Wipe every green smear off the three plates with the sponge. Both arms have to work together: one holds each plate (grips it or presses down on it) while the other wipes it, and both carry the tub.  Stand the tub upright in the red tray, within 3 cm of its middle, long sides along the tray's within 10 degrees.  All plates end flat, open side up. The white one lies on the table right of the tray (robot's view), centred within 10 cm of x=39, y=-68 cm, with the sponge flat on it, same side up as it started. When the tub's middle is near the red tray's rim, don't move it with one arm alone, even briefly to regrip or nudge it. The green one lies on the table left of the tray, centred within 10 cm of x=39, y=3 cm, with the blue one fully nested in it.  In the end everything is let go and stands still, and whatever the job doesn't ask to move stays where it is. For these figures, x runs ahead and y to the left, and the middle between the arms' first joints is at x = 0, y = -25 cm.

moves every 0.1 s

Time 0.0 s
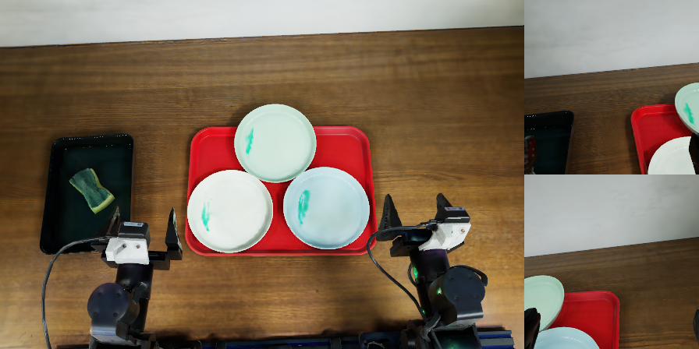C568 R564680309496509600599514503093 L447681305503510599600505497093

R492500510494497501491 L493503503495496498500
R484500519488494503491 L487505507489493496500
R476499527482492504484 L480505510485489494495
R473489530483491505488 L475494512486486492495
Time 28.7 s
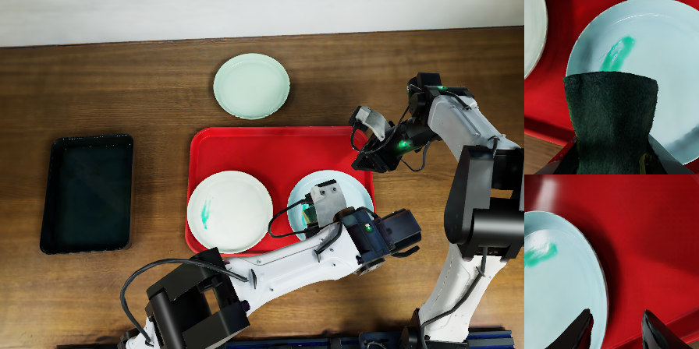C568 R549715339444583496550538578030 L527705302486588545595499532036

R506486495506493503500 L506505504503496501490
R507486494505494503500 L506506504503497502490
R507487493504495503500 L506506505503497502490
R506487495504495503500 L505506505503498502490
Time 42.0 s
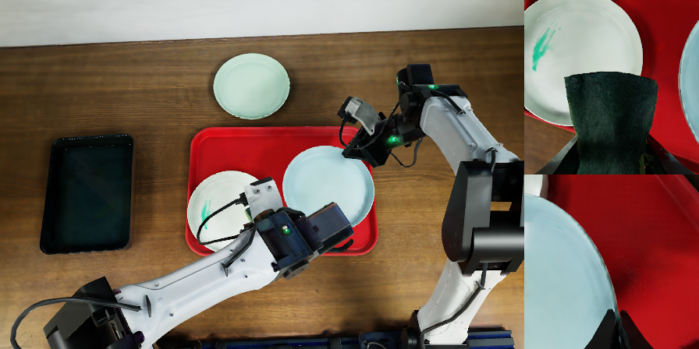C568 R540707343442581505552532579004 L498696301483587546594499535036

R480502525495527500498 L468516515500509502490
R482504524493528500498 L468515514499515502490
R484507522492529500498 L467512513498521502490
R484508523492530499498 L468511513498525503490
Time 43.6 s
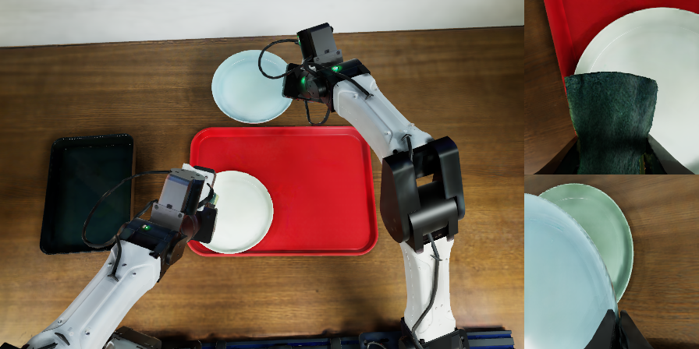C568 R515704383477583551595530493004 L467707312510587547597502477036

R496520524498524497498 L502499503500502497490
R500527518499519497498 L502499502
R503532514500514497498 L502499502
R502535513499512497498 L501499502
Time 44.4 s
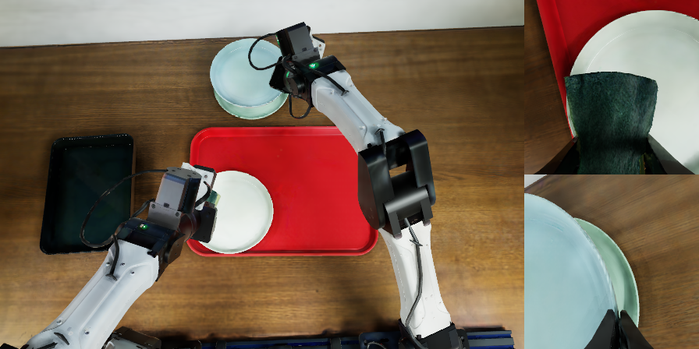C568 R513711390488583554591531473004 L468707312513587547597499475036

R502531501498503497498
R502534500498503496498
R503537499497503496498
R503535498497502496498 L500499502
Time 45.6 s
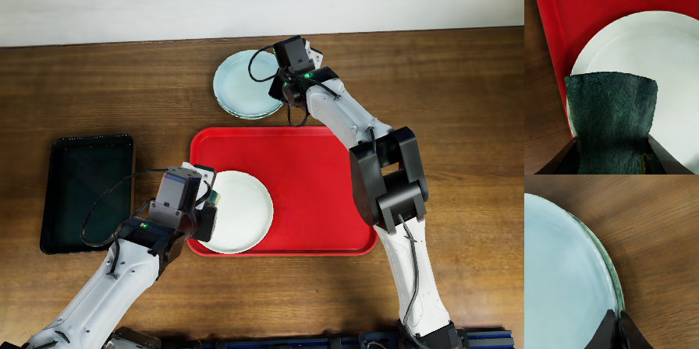C568 R514721389492585553592527471004 L468707312513587547597499475036

R500498502
R500497502
R499497501
R499498501
R499498501
R499498501
R499498501
R499498501
R499498501
R499498500
R499498501500500500528
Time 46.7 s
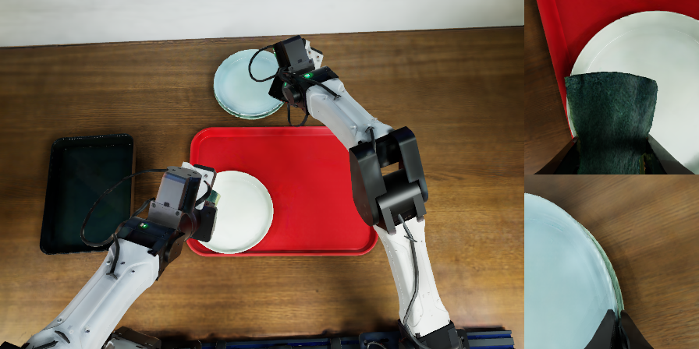C568 R514721390492584553592527471008 L468707312513587547597499475036

R499498500500500500528
R500498501500500500518
hold
hold
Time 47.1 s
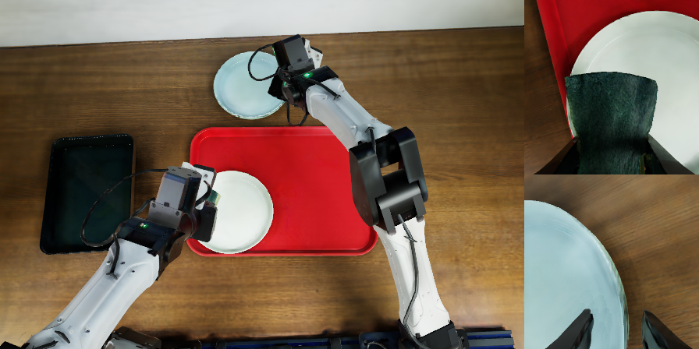C568 R513720390492584554591528470030 L468707312513587547597499475036

hold
R499490503502500500500
R497478508504500501500
R497467509505500502500
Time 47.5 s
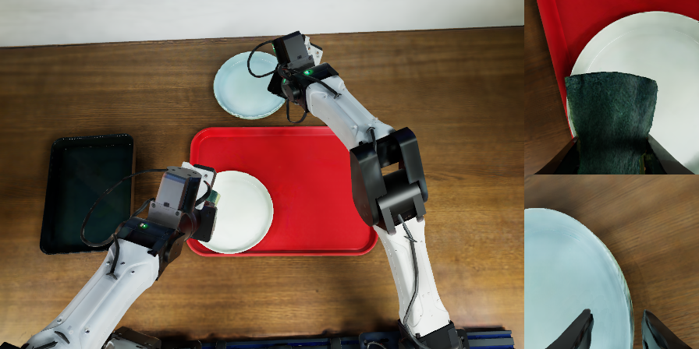C568 R513717391491583555591529471030 L468707312513587547597499475036

R497461507504500502500
R500462500
R501460497502499501500
R500467482499497500500
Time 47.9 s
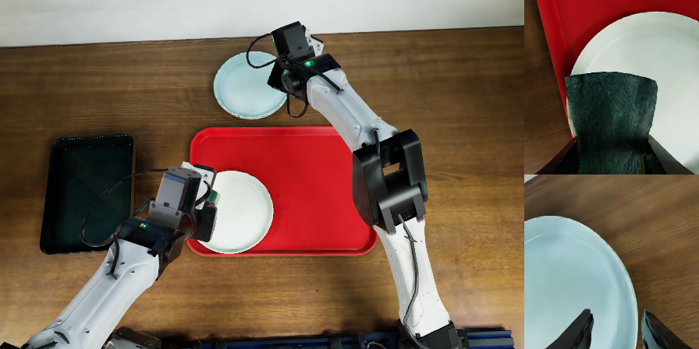C568 R513712390492585553592527470030 L468707312513587547597499475036

R498467472500495501500
R497473462499493502500
R495485457498492502500
R496493467498493502500
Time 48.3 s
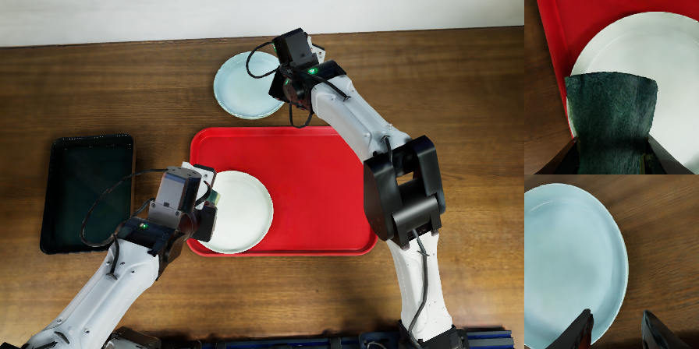C568 R513708380490586550593526473030 L468707312513587547597499475036

R496496465497493502500
R495494462498492503500
R494489457498491503500
R492486456499490504500
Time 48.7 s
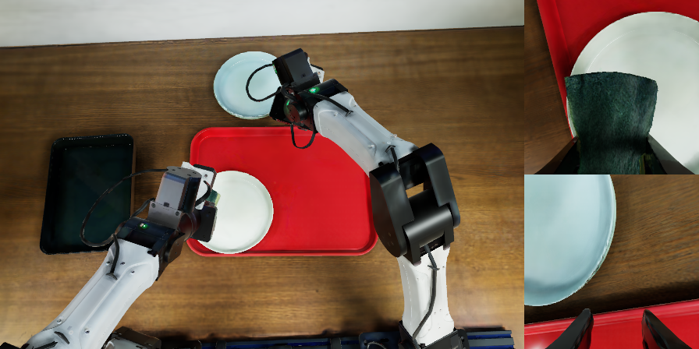C568 R512711368487589544594525477030 L468707312513587547597499475036

R492487456499490504500
R494491455498490504500
R494493454497490504500
R494494454497490504500
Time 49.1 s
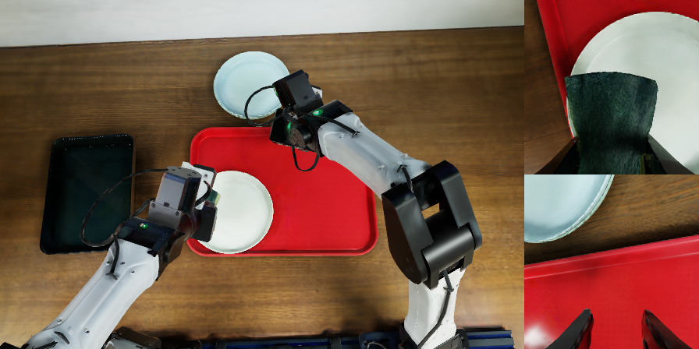C568 R511710354482590540595526484030 L468707312513587547597499475036

R493494454498490504500
R493494454498490504500
R494495454498490504500
R494495454497490504500
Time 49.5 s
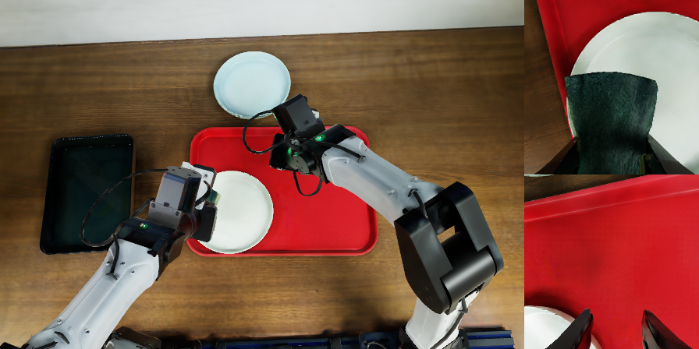C568 R510710340478591535596527490030 L468707312513587547597499475036

R495496454497490504500
R495496455497491504500
R496497467498493503500
R496497471499494503500
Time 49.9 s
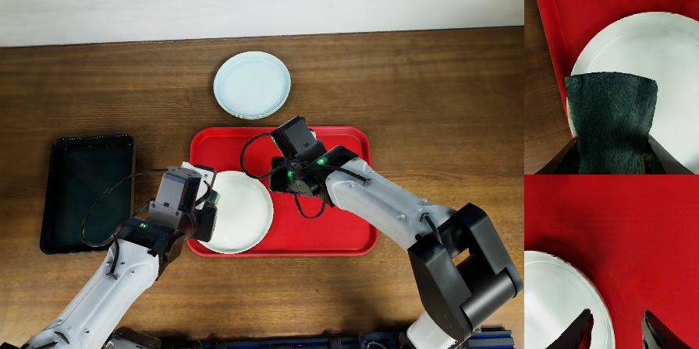C568 R508710328474592530596528497030 L468707312513587547597499475036

R498498472499494503500
R499498471498494503500
R498496477499495503500
R498496480499496503500
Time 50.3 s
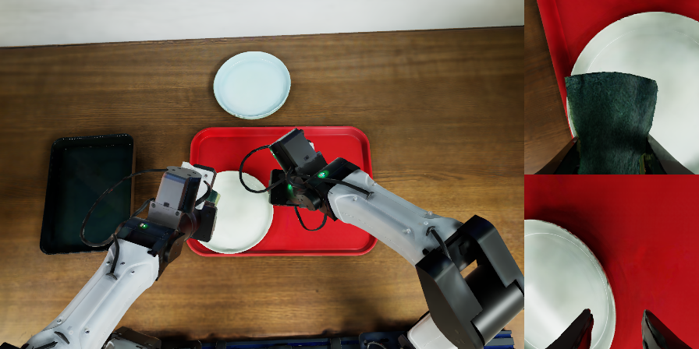C568 R507710322473592528596528500030 L468707312513587547597499475036

R499498481499496503500
R500498482498497503500
R500498483498497503500
R499498484499497503500
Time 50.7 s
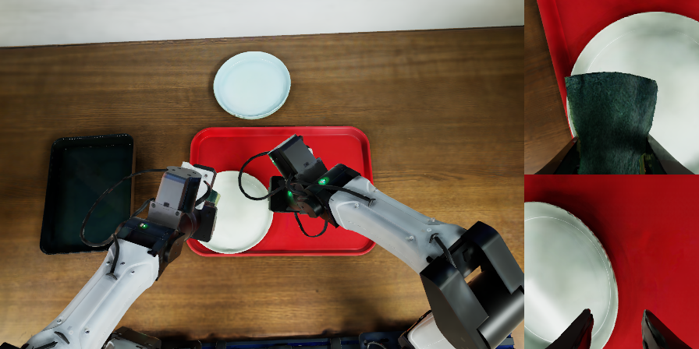C568 R507711318472592526596529502030 L468707312513587547597499475036

R500498483499497503500
R500498484499498503500
R500497488499498503500
R500497491
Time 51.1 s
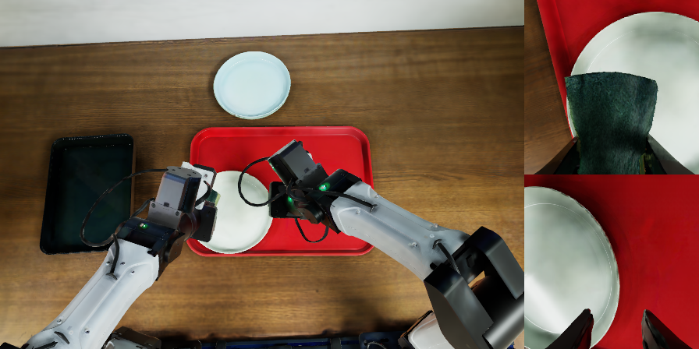C568 R507711316471592525596529504030 L468707312513587547597499475036

R501498493
R501498493
R501498493
R500498495
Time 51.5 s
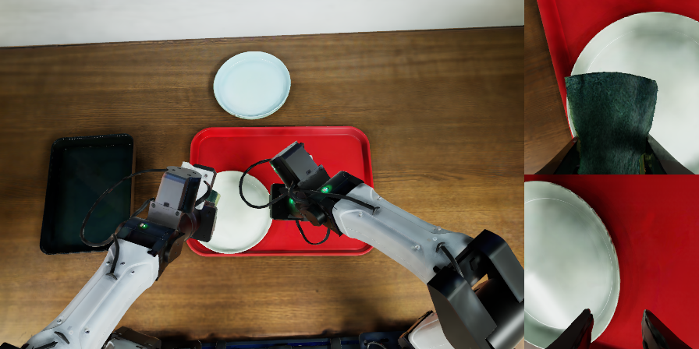C568 R507710315469592525595530504030 L468707312513587547597499475036

R500498497
hold
hold
hold
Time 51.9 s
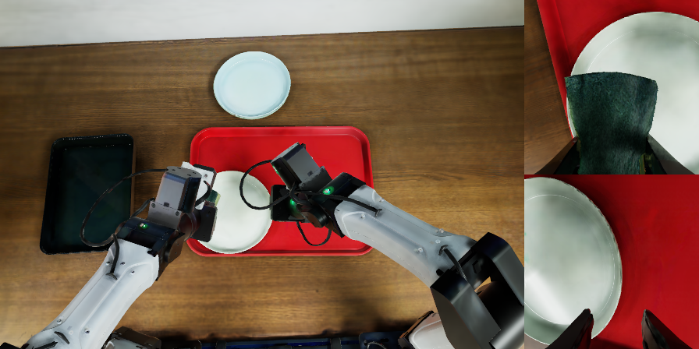C568 R507710314468592524595532504030 L468707312513587547597499475036

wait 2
R497510503
R494520505
R494528504
R496534500496500496500
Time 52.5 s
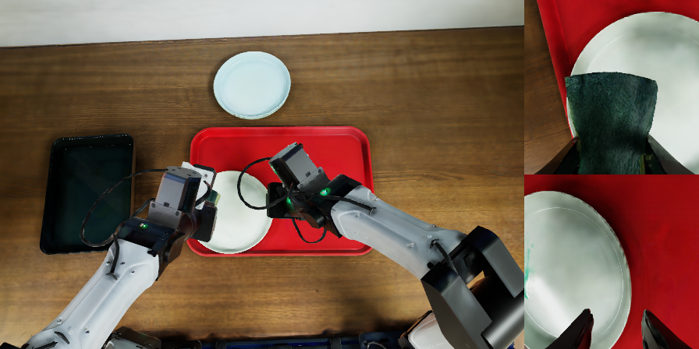C568 R504713317466590527594534506030 L468707312513587547597499475036

R498532498496500496500
R498526499497501497500
R499523499497501497500
R499522499497501497500
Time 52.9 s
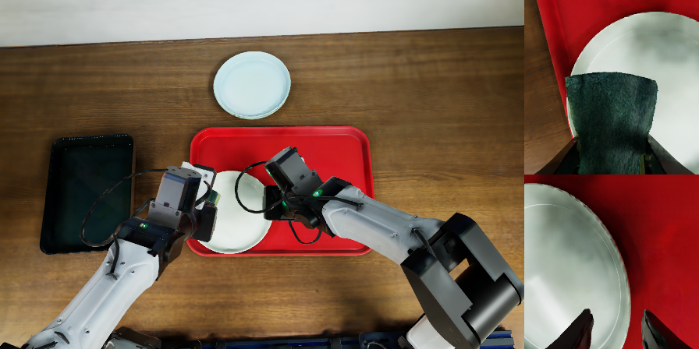C568 R503718317466590527594534506030 L468707312513587547597499475036

R500521499497501497500
R500521499497501497500
R500521498497501497500
R500520498497501497500
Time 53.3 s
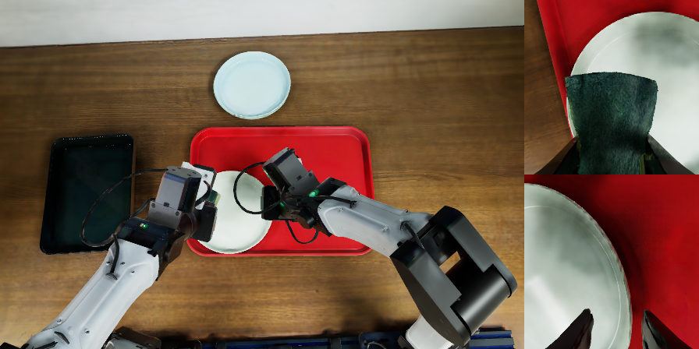C568 R502721318466590527594534506030 L468707312513587547597499475036

R501517497496501497500
R502515497497501497500
R502512497497501497500
R502512497497501498500
R502512497497501498500
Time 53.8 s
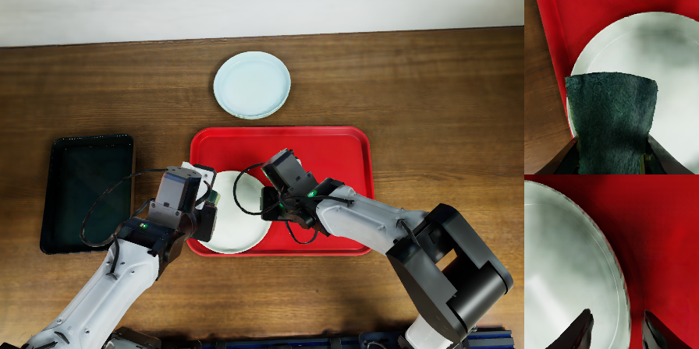C568 R502722318466590526594533506030 L468707312513587547597499475036

R502512497497501497500
R502509498498501498500
R501505499
hold
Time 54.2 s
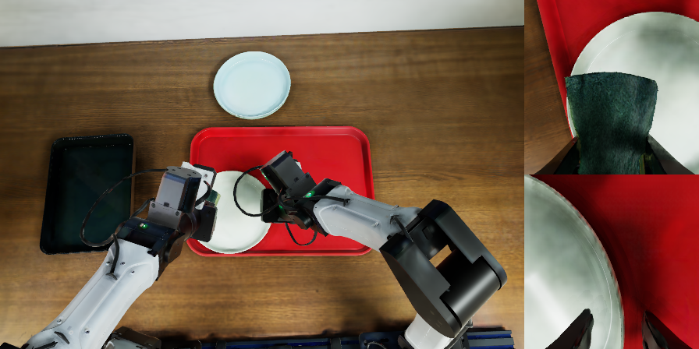C568 R502724317468591524595532505030 L468707312513587547597499475036

hold
R500501500500500499470 L508506500
R500500500500500499470 L516513500
R500500501500500500490 L522521499
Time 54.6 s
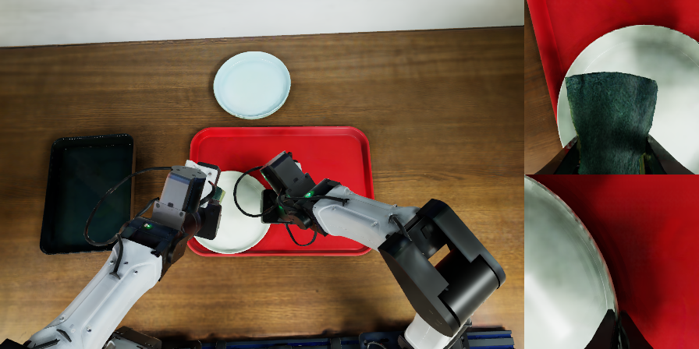C568 R502725317468592524595532504004 L472707314515585550597498474036

L523530495497500502490
L517537492496499503490
L511543489495499504490
L501545487495498504490
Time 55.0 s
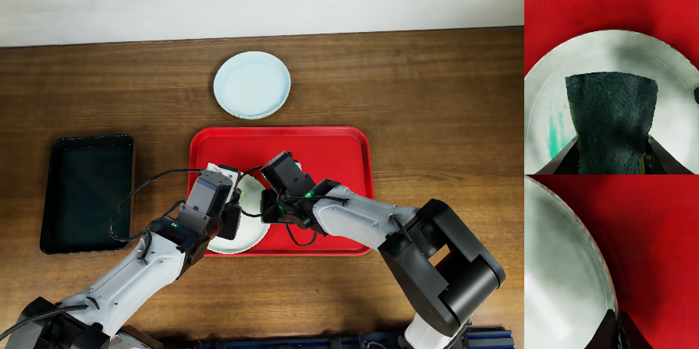C568 R502725317468592524595532504004 L480714316517584551596497473036

L496544486495498505490
L493538486495498505490
L493534486495499505490
L493525487496500504490
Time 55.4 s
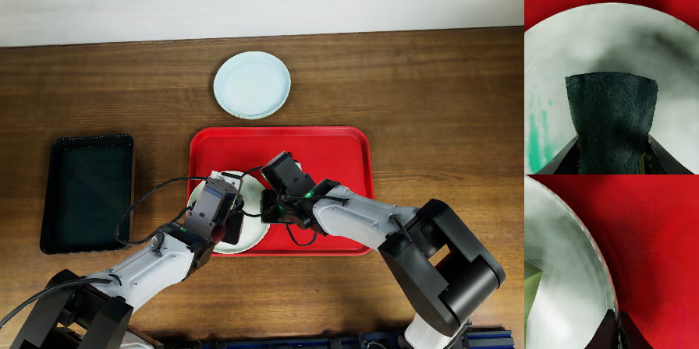C568 R502725317468592524595532504004 L480721315516585550597497474036

L493519487496500504490
L490515492497505504490
L487514497497509504490
L487515498496517504490
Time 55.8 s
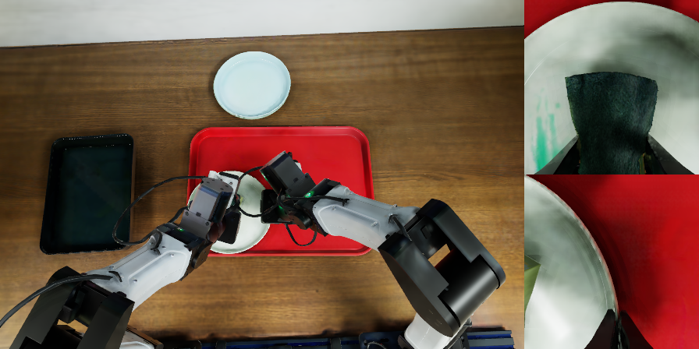C568 R502725317468592524595532504003 L477722316516585550596498472036

L491515497496524504490
L497513497497529503490
L501511498498532503490
L502510500498532503490
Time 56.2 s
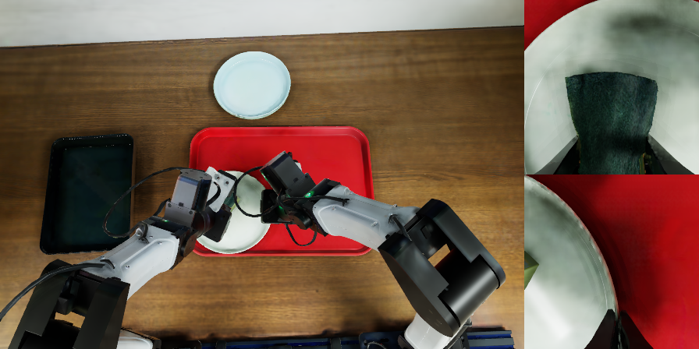C568 R502725317468592524595532504003 L475723318526585545587499451036

L503510500498533503490
L503510500498533503490
L504509501499533502490
L505509501499533502490
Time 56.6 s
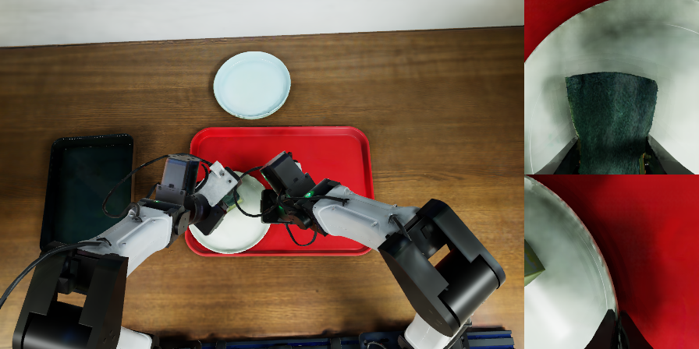C568 R502725317468592524595532504003 L476723320537586534569499428036

L506509501500532502490
L507509501500532501490
L507509500500532501490
L508508500500532500490
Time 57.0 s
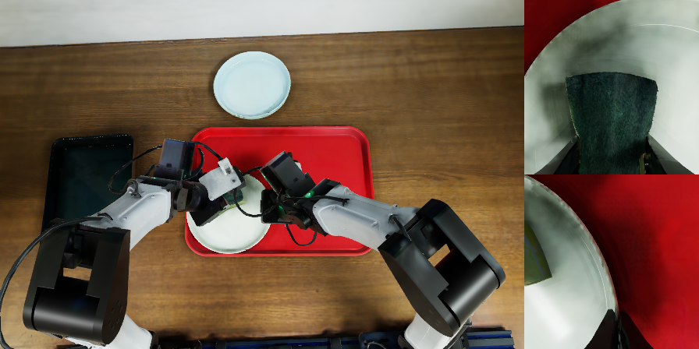C568 R502725317468592524595532505003 L477723323544587522546499411036

L509508500501532500490
L511508500501532499490
L512508500501532499490
L511508499500528498490
